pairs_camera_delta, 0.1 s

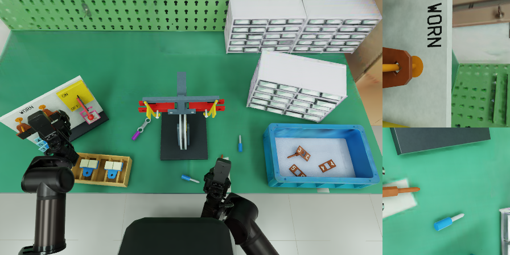R 106 172 933, 20 -31 93, 96 26 -12, 29. L -519 -34 902, -55 -56 62, 81 -52 25, 70. Camera 990, 0 -43 -90

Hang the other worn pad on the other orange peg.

R: position x=+0 y=+0 z=+0 rotation rx=+0.0 ry=+0.0 rz=+0.0 grip=+1 | L: grip=-41
